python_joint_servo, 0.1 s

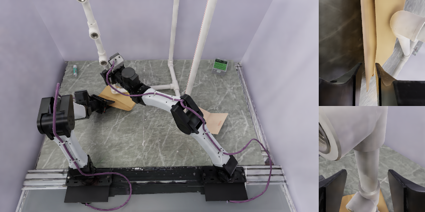R joints 51 144 118 28 5 0, 475 241 214, 70 71 5, 71 -70 0, 61. L joints 8 108 40 22 29 -65, 395 248 25, 68 -40 -61, 54 -29 79, 20. Camera -183 12 944, 52 -3 -85, -2 -100 2
right.servo_j([0.882, 2.518, 2.060, 0.492, 0.079, -0.001])
right.gripper.move(0.061)
left.servo_j([0.145, 1.882, 0.692, 0.390, 0.511, -1.128])
left.gripper.move(0.020)

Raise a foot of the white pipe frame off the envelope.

right.servo_j([0.883, 2.518, 2.062, 0.496, 0.090, -0.001])
left.servo_j([0.147, 1.880, 0.690, 0.393, 0.512, -1.128])
